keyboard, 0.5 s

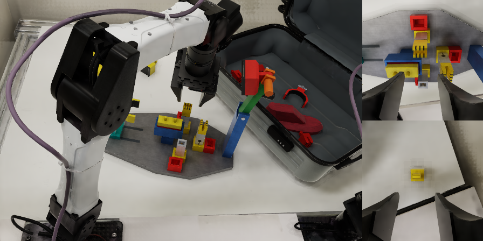R 677 633 393, 18 76 62, 95 2 -30, 51. L 95 552 541, 4 94 33, 99 0 -14, 45. Camera 710, 10 76 64, 99 -13 0

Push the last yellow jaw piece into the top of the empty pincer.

R> d7 f14 w19 k1 q1 l1 x12 L> d39 r87 w60 i5 q18 l36
